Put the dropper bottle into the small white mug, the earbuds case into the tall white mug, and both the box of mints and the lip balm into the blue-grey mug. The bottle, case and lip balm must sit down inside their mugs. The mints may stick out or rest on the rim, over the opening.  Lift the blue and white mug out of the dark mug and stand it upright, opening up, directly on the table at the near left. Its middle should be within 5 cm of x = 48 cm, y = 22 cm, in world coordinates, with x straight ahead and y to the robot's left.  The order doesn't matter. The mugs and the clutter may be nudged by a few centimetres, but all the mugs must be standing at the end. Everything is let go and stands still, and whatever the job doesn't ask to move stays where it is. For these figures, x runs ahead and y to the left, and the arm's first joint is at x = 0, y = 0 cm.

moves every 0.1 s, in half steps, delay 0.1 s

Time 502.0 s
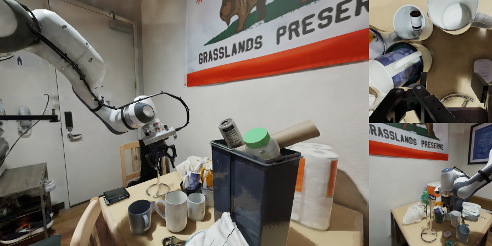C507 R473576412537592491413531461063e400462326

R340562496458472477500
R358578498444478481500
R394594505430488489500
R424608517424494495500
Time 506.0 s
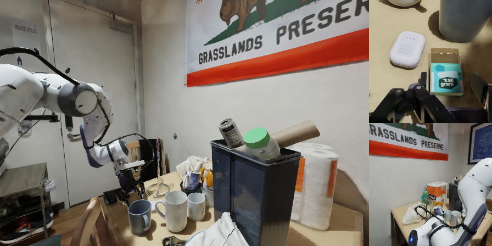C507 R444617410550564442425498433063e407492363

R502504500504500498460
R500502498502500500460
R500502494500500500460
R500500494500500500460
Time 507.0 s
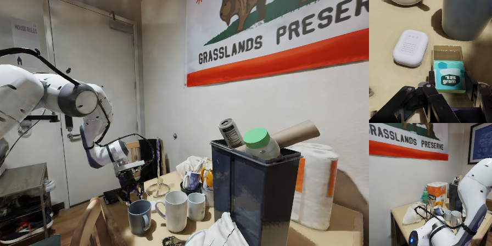C507 R444618411551564443426500433043e407492363

R494484502
R490466506
R488452512
R484440516502500502490
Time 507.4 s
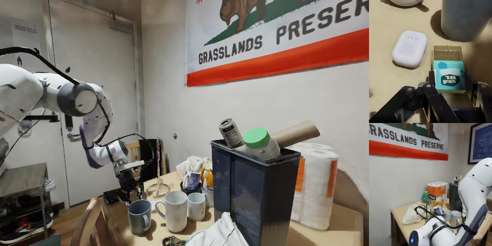C507 R444617411552564443426501433043e406490362

R482426514504502506490
R480418510504504508490
R482406502508504512490
R484398498512506514490
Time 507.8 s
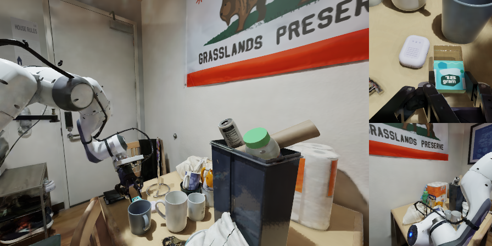C507 R442609413550567446425503434043e405485358

R486374486524510524490
R488356480536512532490
R501342460551516541490
R511334440561520547490
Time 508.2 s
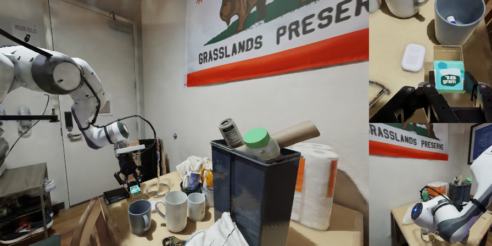C507 R441593413536581454420502441043e402473344

R527360412567520547490
R537390394569520543490
R546442383564516533490
R550482379560512525490
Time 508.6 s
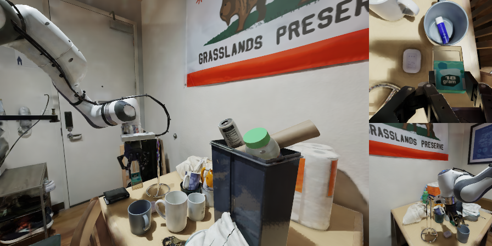C507 R449577401508598483412499453043e391459321

R539512397552508521490
R531526418548506521490
R517518454538504519490
R506508484532502514490
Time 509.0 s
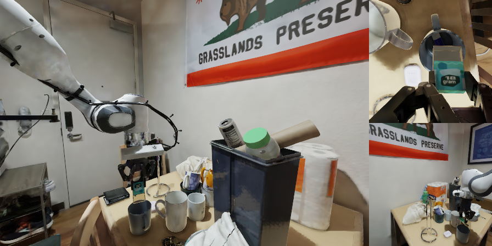C507 R455582384496600507408499461043e384456310

R500494508522498508490
R496484520514494504490
R496480524508492502490
R496478524506492500490
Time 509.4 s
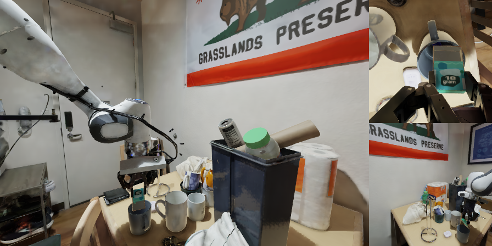C507 R456584382493599513407499463043e384456308

R496478524506492500490
R496478524506492500490
R496480522506494502490
R498484518504496502490
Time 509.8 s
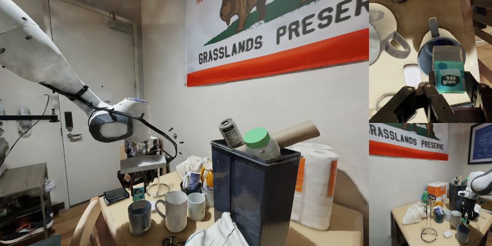C507 R456582383494599515408500461043e383455308

R498490512
R498496504
hold
hold
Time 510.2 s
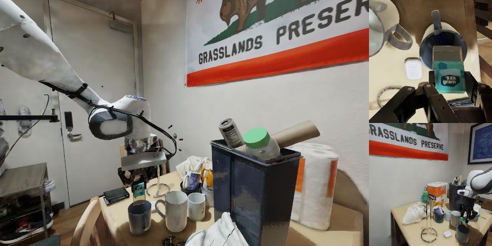C507 R455581385493598516408500460043e383455308

hold
hold
hold
hold
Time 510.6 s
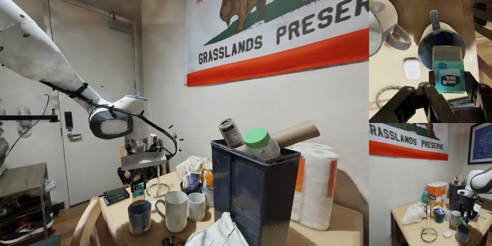C507 R455581384492598516408499460043e383455308

hold
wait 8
R502518504
R502536506
R502556506
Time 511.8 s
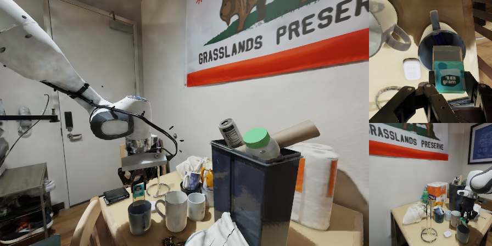C507 R455582385492598516408499460043e385456309

R502568506
R502574504
R500576500
R500568498
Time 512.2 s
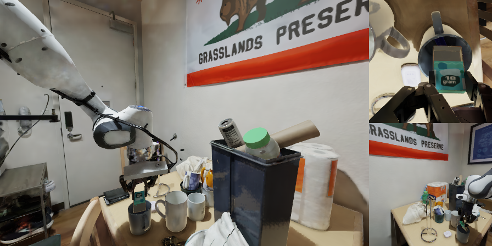C507 R455592385491598516409498460043e390457313

R500558498
R498544498
R498532498
R498518498
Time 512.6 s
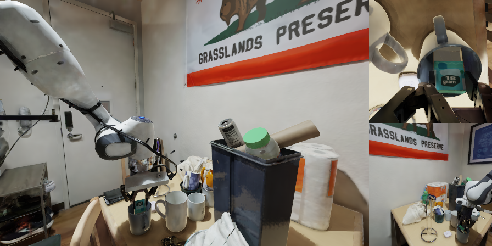C507 R456599385490598515409497460043e395458316

R498510498
R498504498
hold
R498502498500500494514
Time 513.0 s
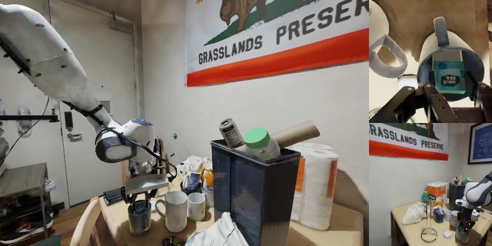C507 R456600385490598515409497460043e397459317

R496502498500500494506
R496502498500500496506
R496500496
R498498496
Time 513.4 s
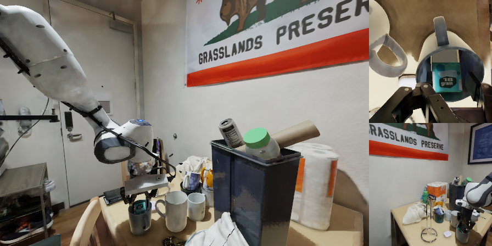C507 R456601386492598516409499459049e396459317

R498496496
R498496498
R498494498
R498494498
R498496498
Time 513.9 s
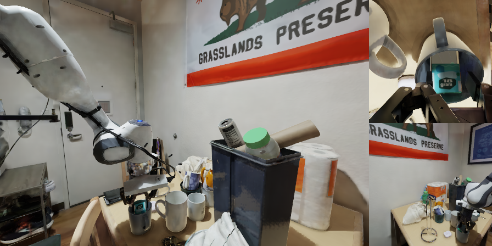C507 R456601385493598516409500459049e396459317

hold
R498482500
R500464500
R498446500494500496500
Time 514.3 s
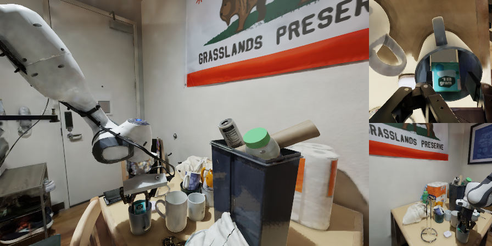C507 R456599386493598516408501460049e394458316

R496432502490498494500
R488426526484498482500
R481426550480500470500
R479448572467498462500
